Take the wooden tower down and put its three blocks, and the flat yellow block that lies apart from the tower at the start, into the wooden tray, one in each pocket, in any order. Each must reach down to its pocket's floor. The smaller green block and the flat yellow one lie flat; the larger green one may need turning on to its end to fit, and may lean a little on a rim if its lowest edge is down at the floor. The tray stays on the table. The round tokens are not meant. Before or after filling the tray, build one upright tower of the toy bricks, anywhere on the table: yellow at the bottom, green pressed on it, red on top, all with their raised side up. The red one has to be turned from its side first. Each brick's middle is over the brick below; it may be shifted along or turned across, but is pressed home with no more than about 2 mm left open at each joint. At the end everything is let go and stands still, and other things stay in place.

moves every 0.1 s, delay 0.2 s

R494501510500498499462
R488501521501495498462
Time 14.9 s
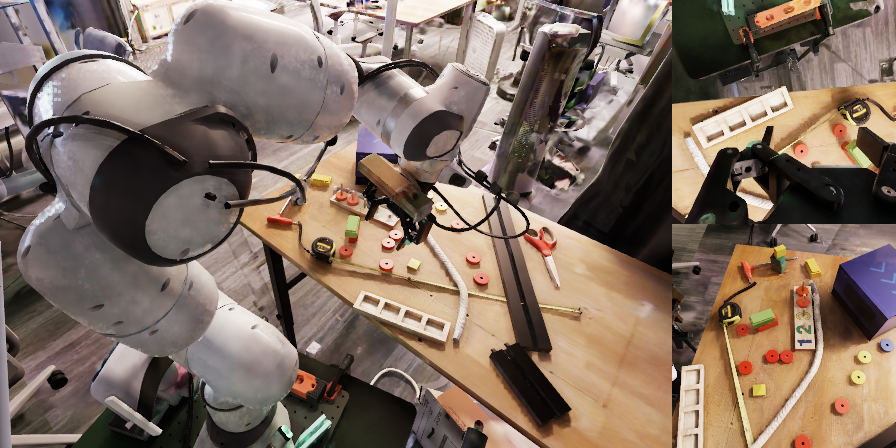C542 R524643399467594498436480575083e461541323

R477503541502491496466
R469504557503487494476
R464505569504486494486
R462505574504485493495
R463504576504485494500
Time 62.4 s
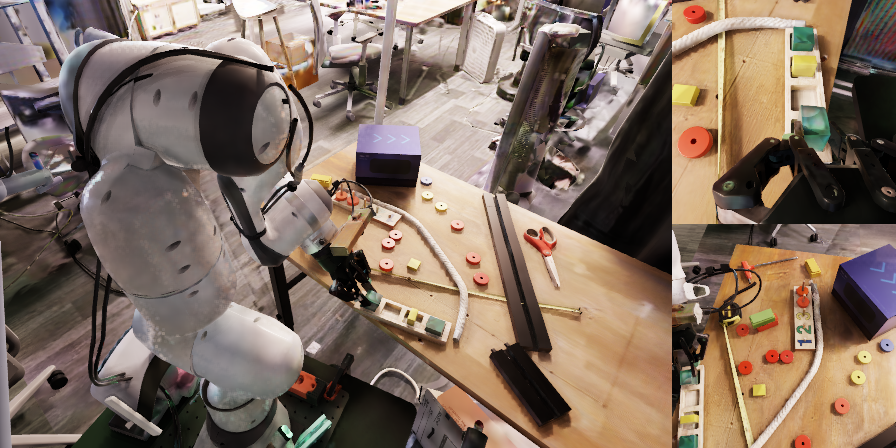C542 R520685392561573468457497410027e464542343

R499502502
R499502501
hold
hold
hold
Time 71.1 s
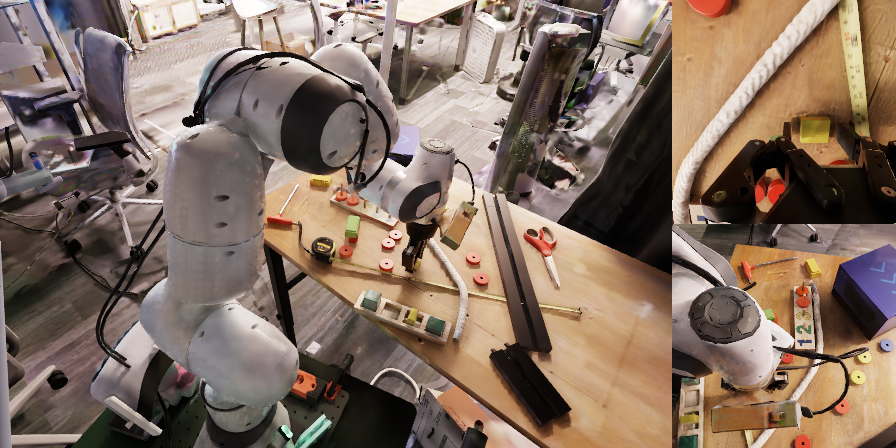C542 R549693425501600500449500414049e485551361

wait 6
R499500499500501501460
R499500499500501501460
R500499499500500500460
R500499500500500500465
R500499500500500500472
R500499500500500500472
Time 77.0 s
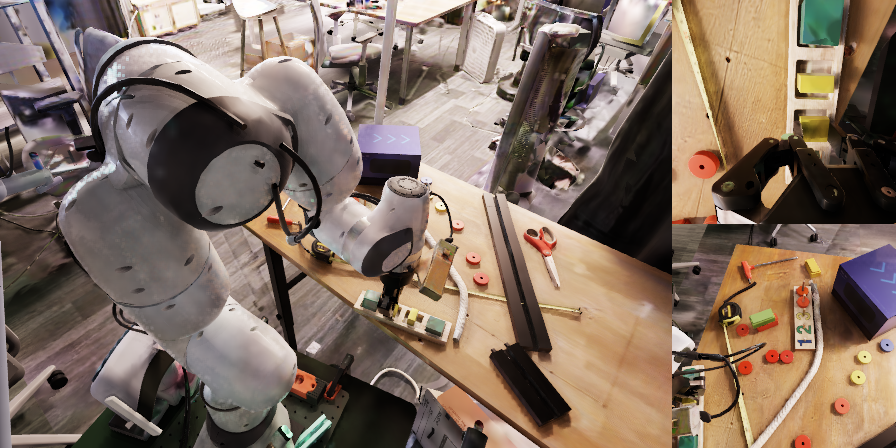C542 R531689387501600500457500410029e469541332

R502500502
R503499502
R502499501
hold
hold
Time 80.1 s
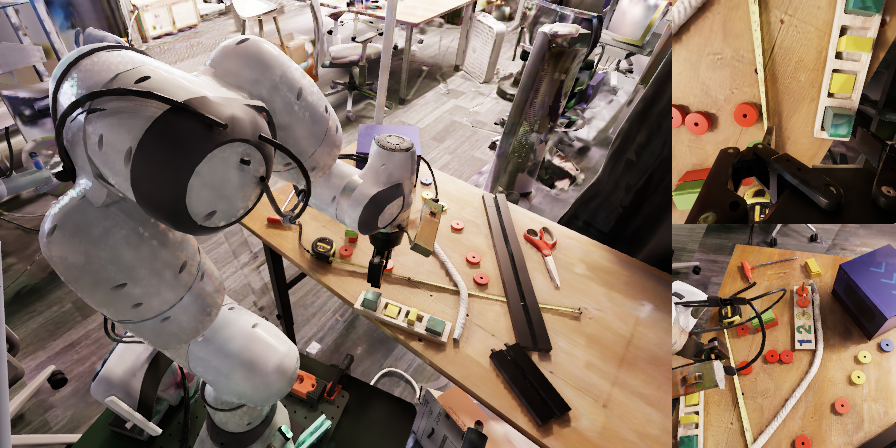C542 R523674408502600502468502405082e464541331

R477497588497493502500
R478500587497494502500
R478502586497494502500
R483510571497496502500
R487517556497498502500
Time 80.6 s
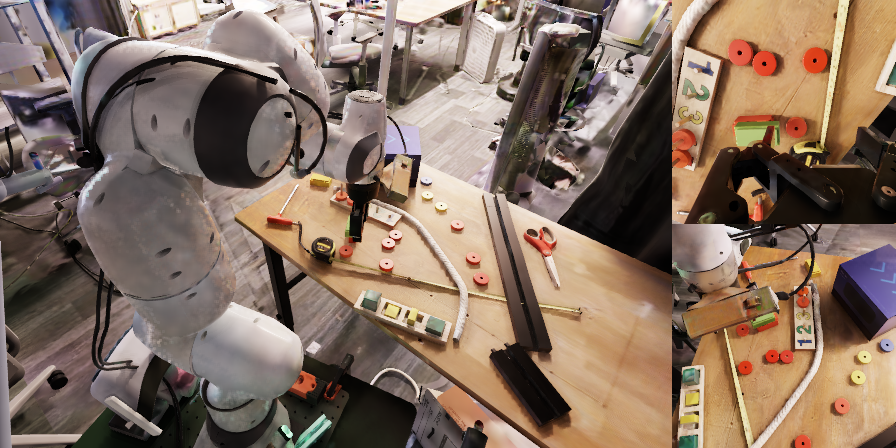C542 R513669437502600502479502402082e467542343

R494518536498500502500
R498516522
R499512513
R499508510
R498507509
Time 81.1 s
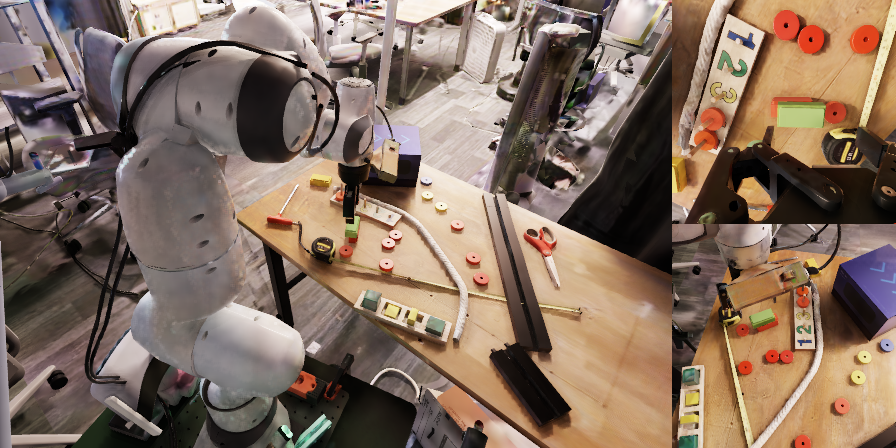C542 R511671449501600500483501401082e470545353

R498507508
R498506506
R498504503
R498502501
R499499500
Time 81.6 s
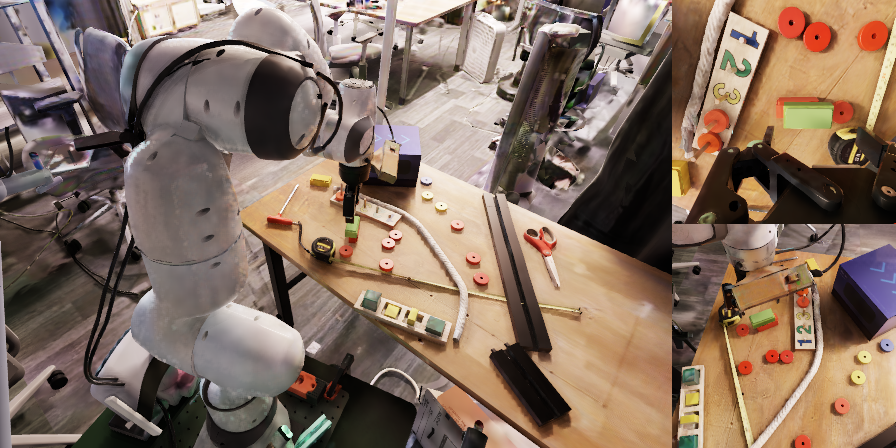C542 R510673451500600500481500402082e471546356

R500498499
R500498498
R500498498
R500498498
R500498498
R500498498
R500498498
R500498498
R500507498
R501515497
R501516497
R502522498
R503524500501499499500
R503525502
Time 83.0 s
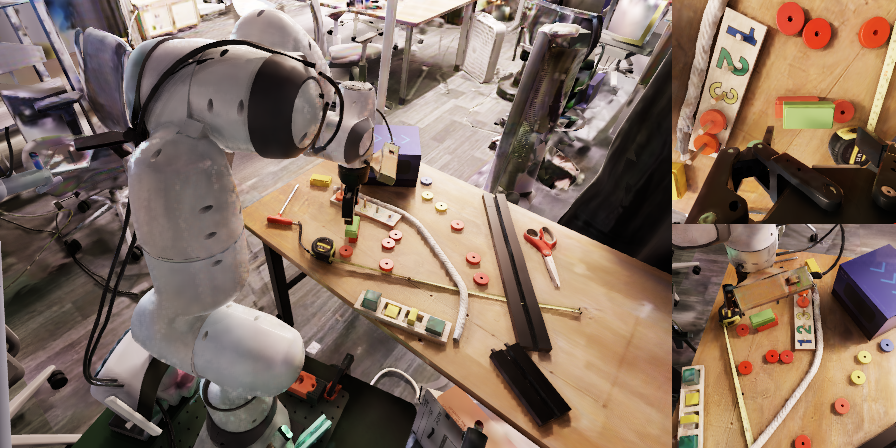C542 R510675450499600498481498402082e471546357

R504523503
R504521503
R504519503
R504518503
R504518503
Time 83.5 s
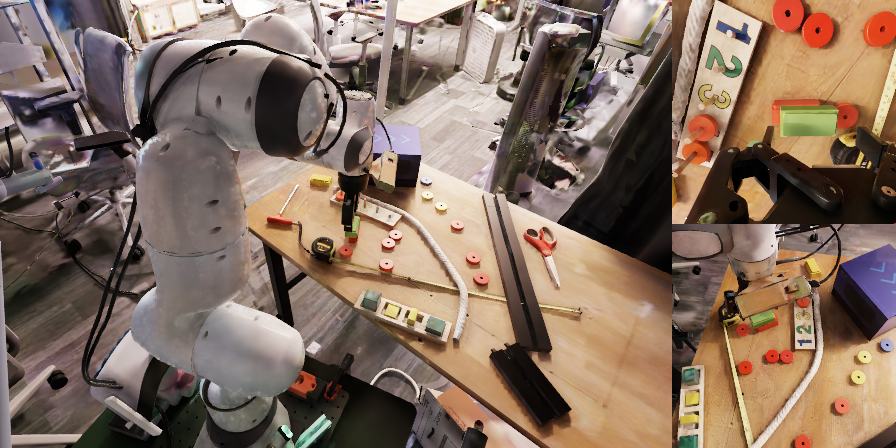C542 R510680450499600498481498402082e472548360

R504517503
R504515503
R503512503
R503510503
R503508503
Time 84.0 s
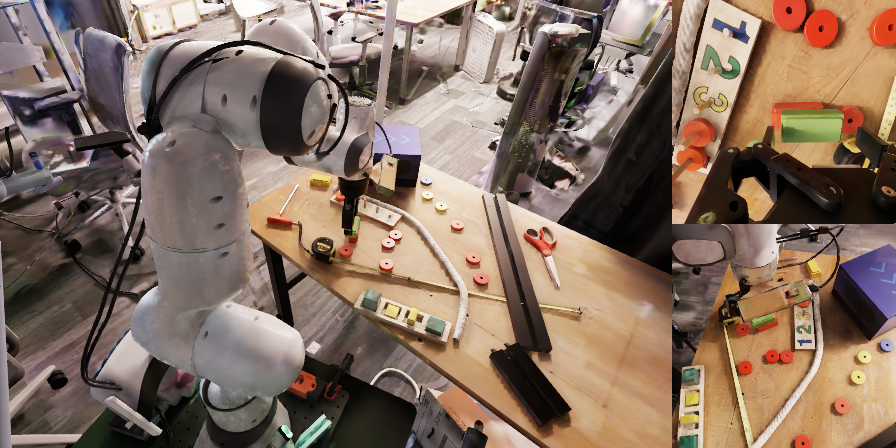C542 R510683450499600498481498402082e473548361

R503508503
R503508503
R503508501
R502506500
R502503500
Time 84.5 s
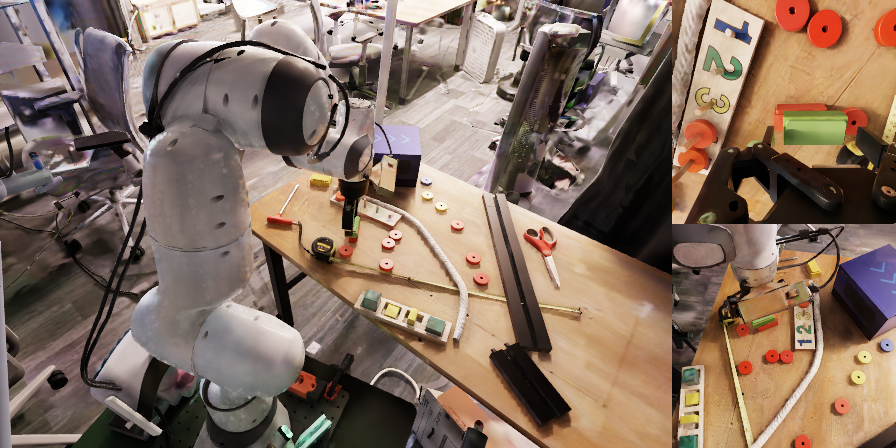C542 R510684451500600499481499402082e473549362

hold
R502499500
R502498500
R501498499
R501498499
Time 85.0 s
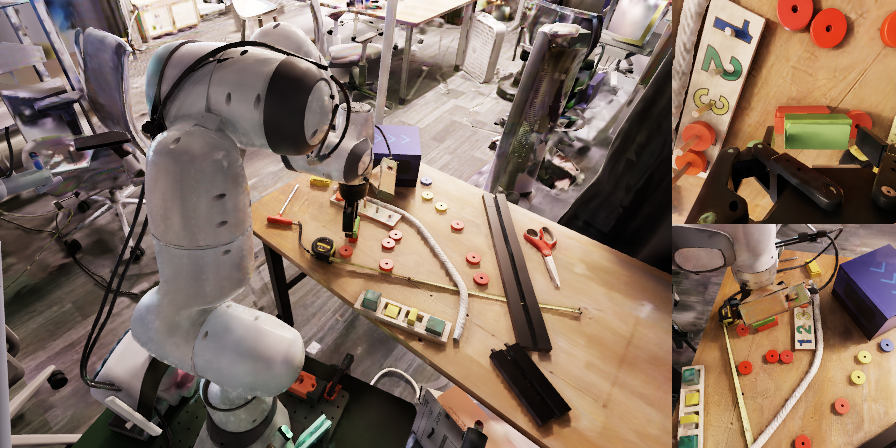C542 R510685451500600500482500402082e474549363

hold
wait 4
R500498500500500500460
R500498500500500500460
R500499500500500500460
R500499500499500500460
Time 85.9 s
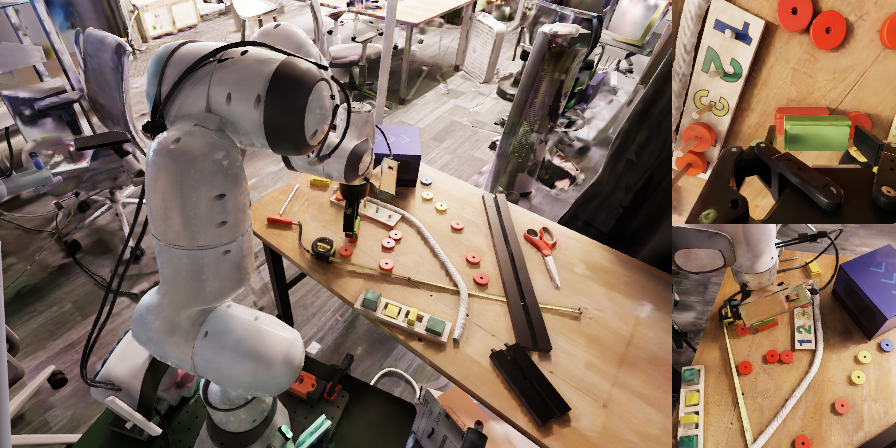C542 R511685451500600500482500402068e474549363

R500500499499500500460
R499500499499500500460
R500500499499500500460
hold
hold
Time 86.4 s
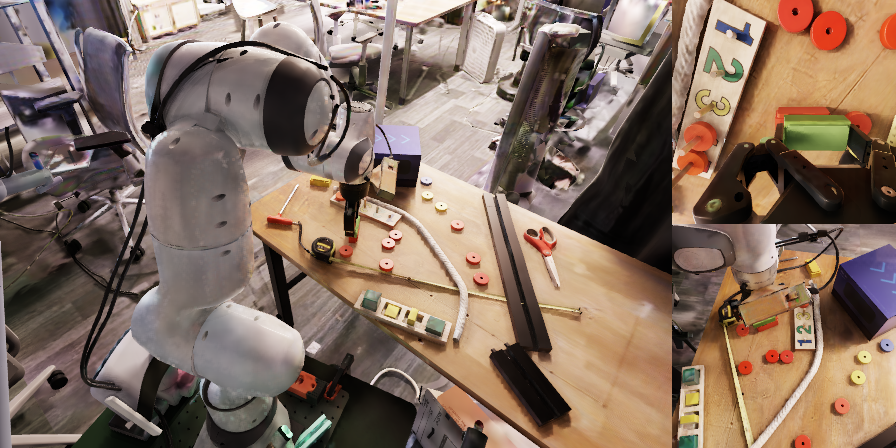C542 R511685451501600500482500402064e474549362

hold
hold
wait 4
R500488502500502500490
R499476502500504500490
R494464515500517500490
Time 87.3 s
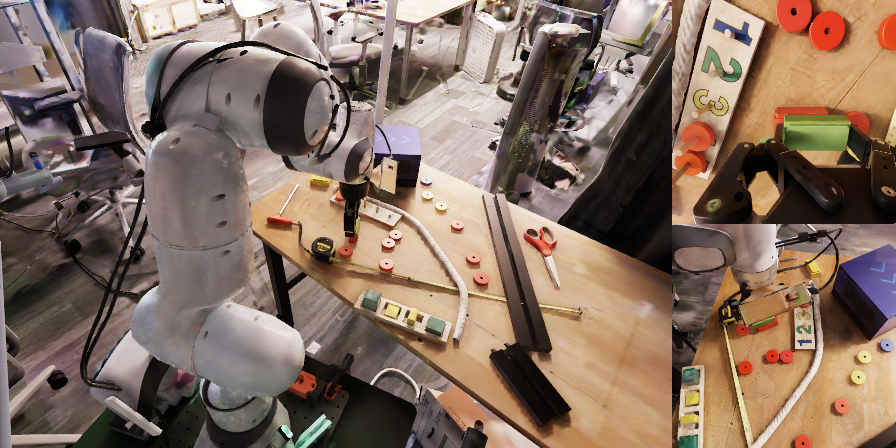C542 R511685450500600499482499402064e473549362

R488457528501530500490
R481464545501539500490
R475475556500543500490
R472488563500544500490
R473499568499545500490
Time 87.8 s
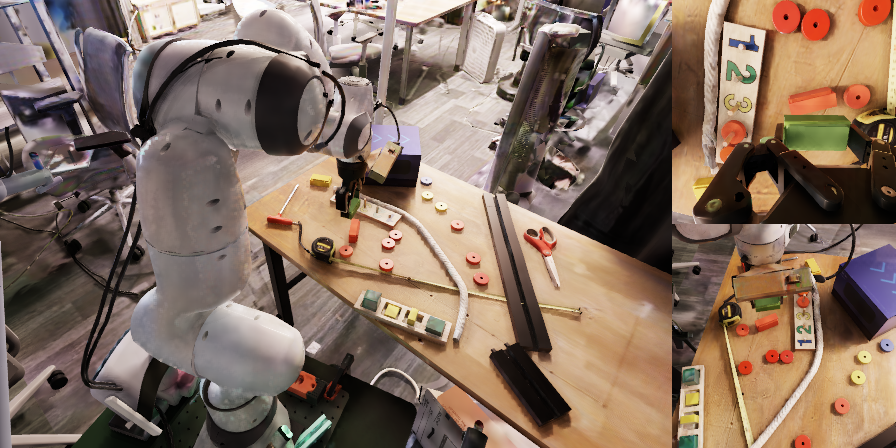C542 R508671460500600500450500413064e471548362

R475507571499546500490
R477510573498546500490
R478510574498546500490
R479508575499546500490
R479510576499546500490
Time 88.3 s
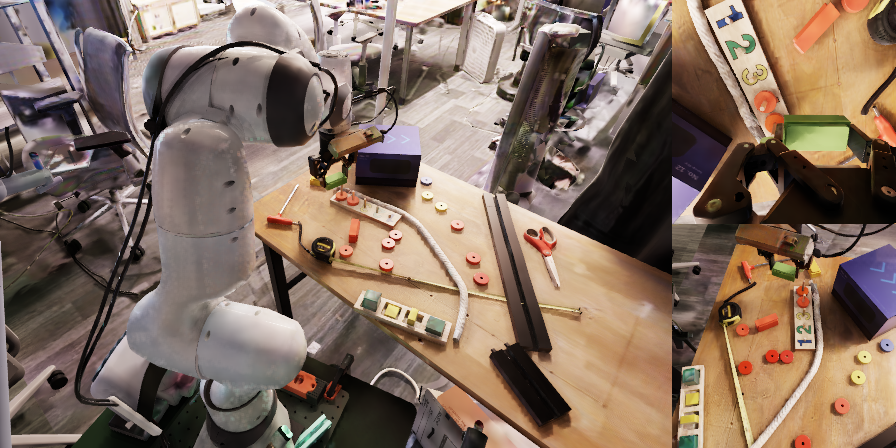C542 R497667482500600500411500455064e470555373

R478511576499546500490
R478524571499545500490
R478535566499544501490
R484544549500531501490
R490547534500518500490
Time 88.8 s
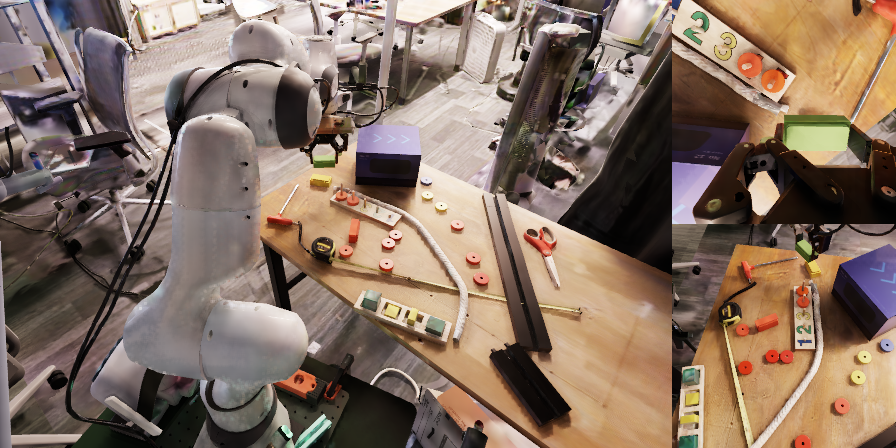C542 R491668504500600499401500511064e468567388

R494536520500509500490
R496522514501504500490
R495510512
R494505511
R493505510
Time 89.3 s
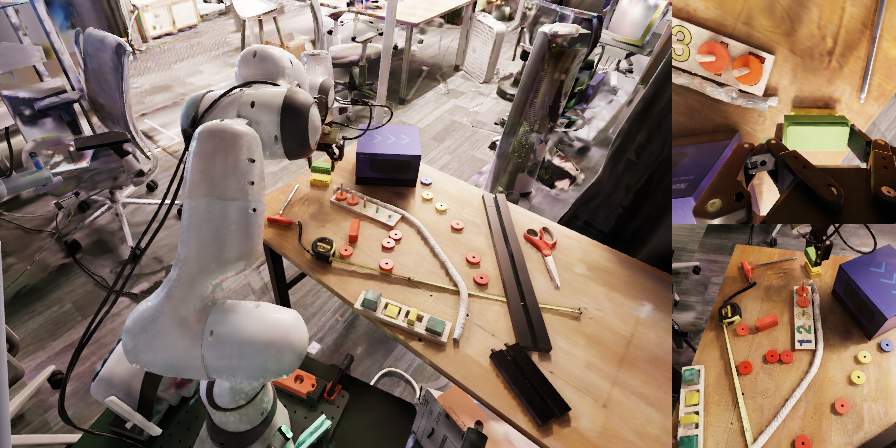C542 R490679509500600498403501526064e467577397

R493507508
R494508507
R497507506
R499505505
R501502503
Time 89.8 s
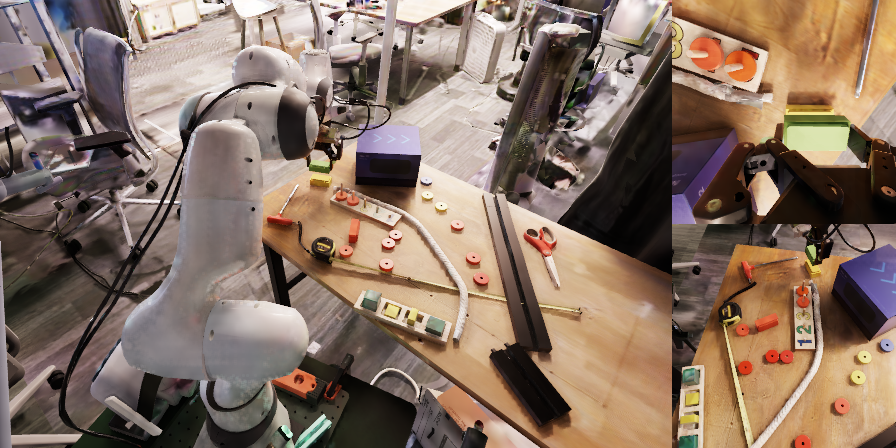C542 R488680511500600499404500527064e466578398

R502500501
R502498500
R501498500
hold
hold
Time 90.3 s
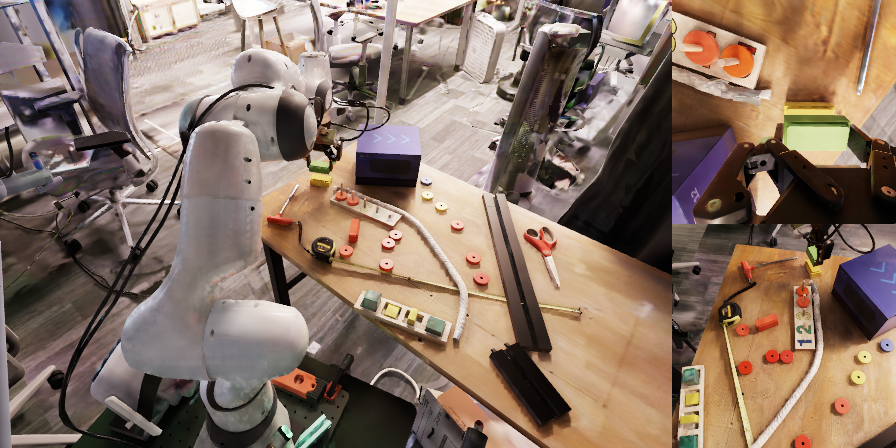C542 R488680512500600500404500527064e466579398

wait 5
R499505498
R499509499
R499510499
R499512499
R500512500
R500511501
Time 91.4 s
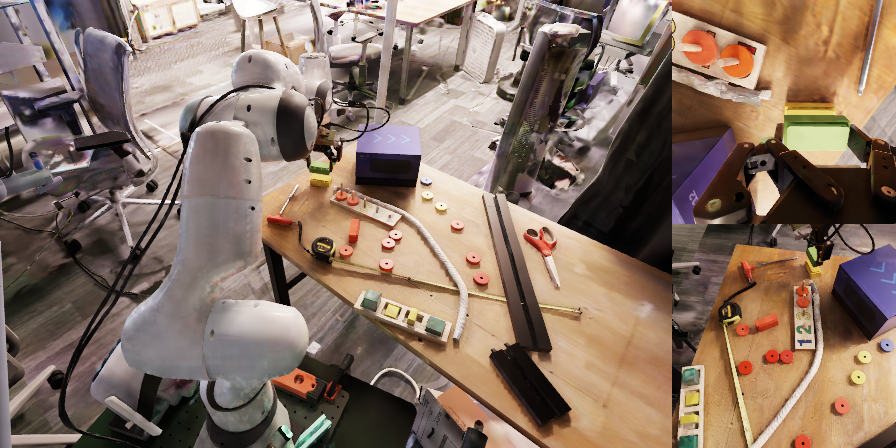C542 R488682512500600499404500527064e466580399

R500510501
R500510501
R499509501
R499508501
R499506501
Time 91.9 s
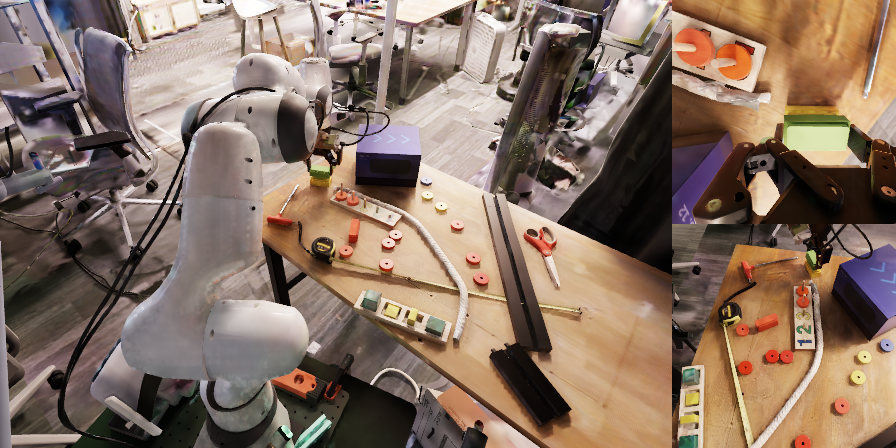C542 R488685512500600499404501526064e466581399

R499505501
R499504500
R499503500
R499503500
R499503500
R499503500
R499502499
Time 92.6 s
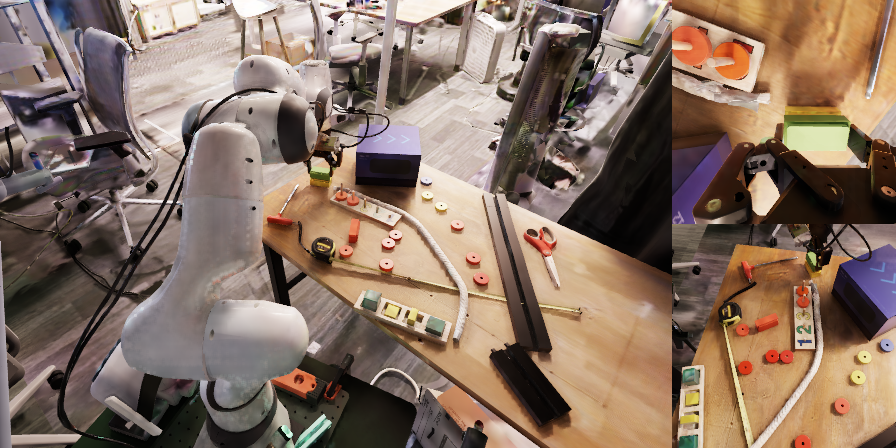C542 R488686512500600499404500526064e466582400

hold
hold
hold
hold
hold
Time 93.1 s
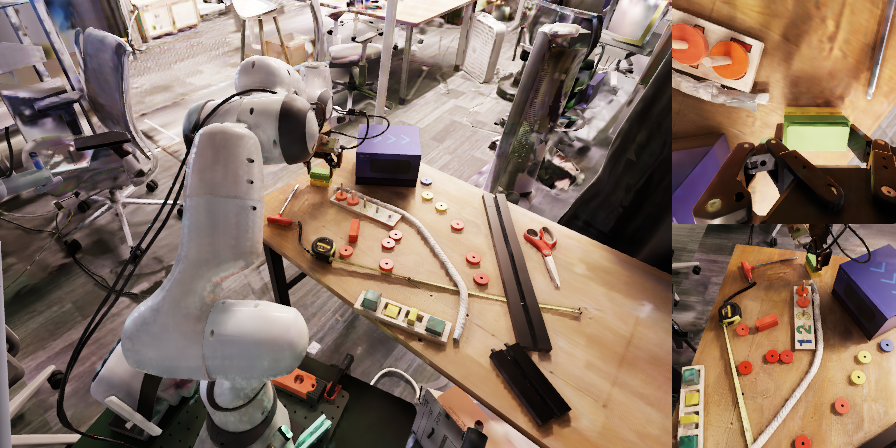C542 R488687512500600500404500526064e466582400

hold
hold
hold
hold
hold
R500499499
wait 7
R500501500
hold
R500502500
R500502501
R500503501
R500503501
R500505501
R500507502
R500510502
R500514501
R500515501
R500516501
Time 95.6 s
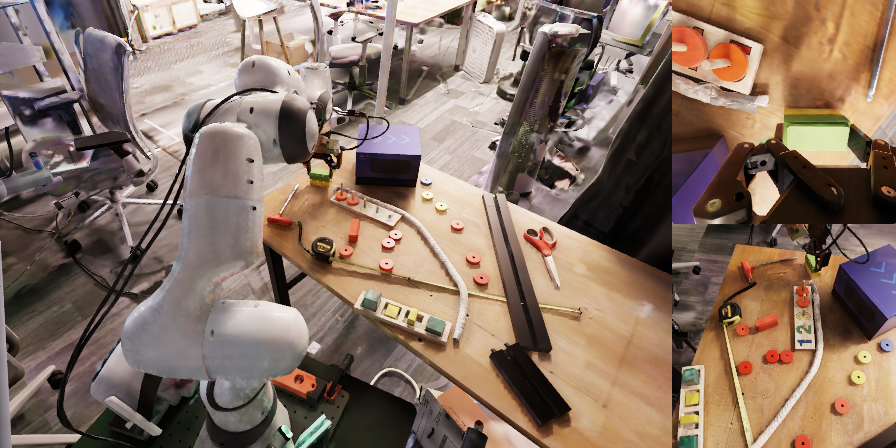C542 R488687512500600500404500526064e466581400

R500516501
R500516501
R500516501
R500516501
R500512501
R500508501
R500506501
R500504501
R500504501
R500504501
R500504501
R500504501
R500504501
R500504501
R500504501
R500504501
R500504501
R500504501
R500504501
R500504501
R500504501
R500505501
R500505501
R500509501
R500513501
R500515501
R501513501
R501513501
R501513501
R501513501
R501513501
R501509501
R501505501
R501502501
R501500501
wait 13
R501500501499500500514
R501500501499500500513
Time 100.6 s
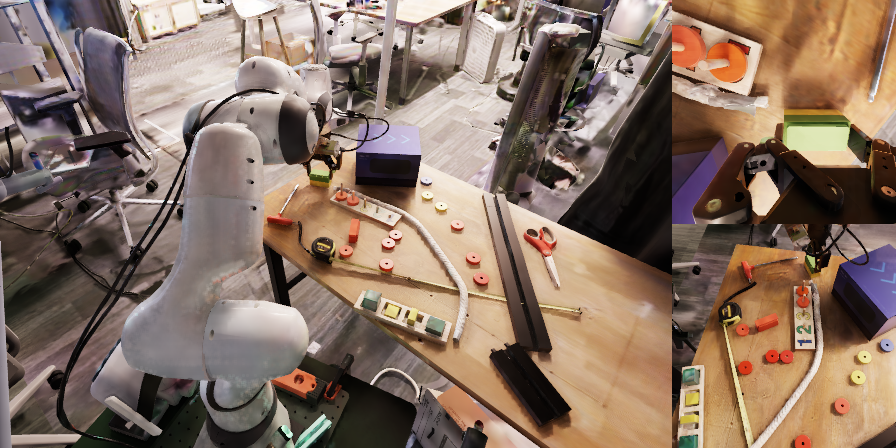C542 R488688512500600499404500526064e466582400

R501500501499500500513
R501498501500500500506
R501493502
R500489502
R500490501
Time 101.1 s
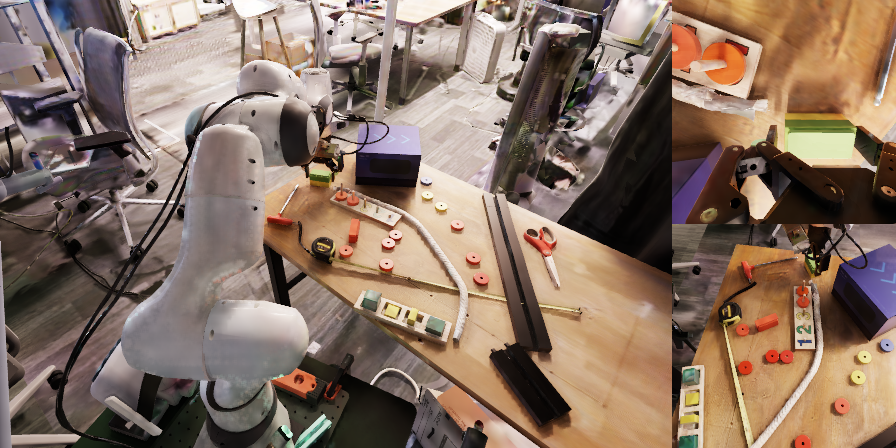C542 R488691512500600499404500526077e466583401

R499493498
R499496496
R499497495
R499497495
R499484496
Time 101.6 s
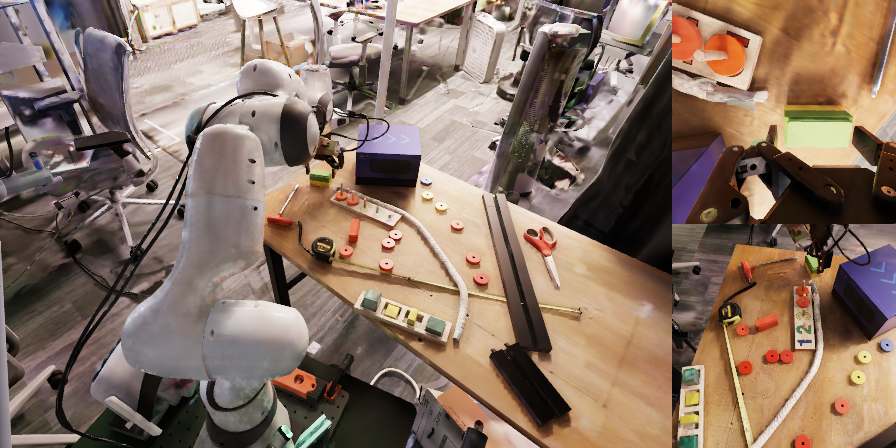C542 R488689513500600500404500526077e467583400

R499472496
R503453488496512506500
R507440480492524511500
R516448463490536516500
R524462450489542518500
